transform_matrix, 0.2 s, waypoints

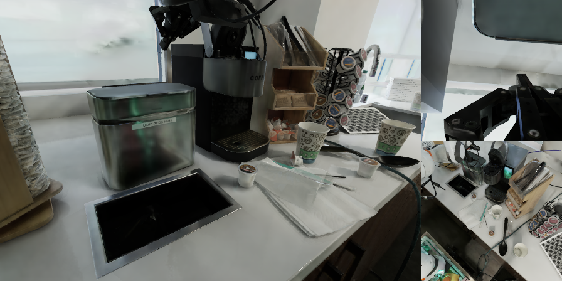R 785 261 322, 71 13 -70, -18 98 0, 0. Camera 275 482 315, 74 -54 -41, -57 -82 4
matrix: -0.685 -0.178 0.706 0.785 -0.123 0.984 0.129 0.261 -0.718 0.001 -0.696 0.322; gripper: 0.000

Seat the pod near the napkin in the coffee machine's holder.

matrix: -0.689 -0.178 0.703 0.785 -0.124 0.984 0.127 0.261 -0.714 0.000 -0.700 0.317
